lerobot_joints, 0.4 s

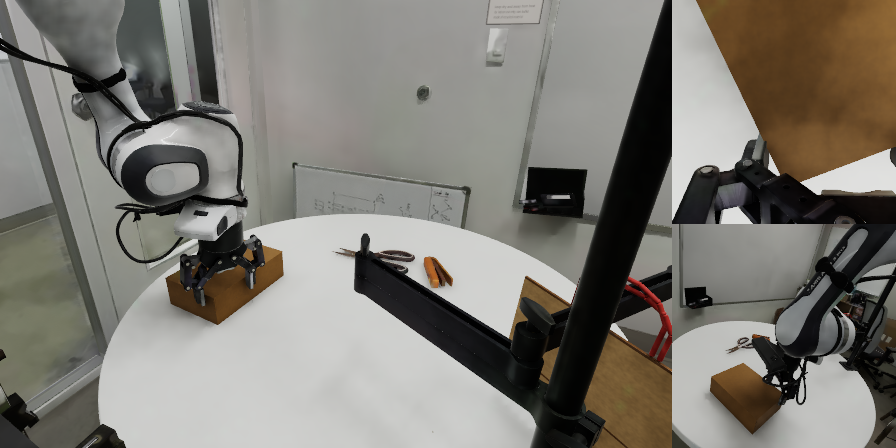R joints 20 52 -7 -114 40 166 93, 549 100 41, 3 9 -100, 91 -42 -1, 88. Camera 108 -379 473, 79 45 -42, 49 -87 0
{"j1.pos": 20.5, "j2.pos": 52.3, "j3.pos": -7.1, "j4.pos": -114.5, "j5.pos": 40.4, "j6.pos": 166.0, "j7.pos": 92.6, "grip.pos": 100}

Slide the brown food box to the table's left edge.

{"j1.pos": 28.8, "j2.pos": 62.2, "j3.pos": -12.9, "j4.pos": -97.0, "j5.pos": 35.7, "j6.pos": 157.1, "j7.pos": 104.5, "grip.pos": 100}
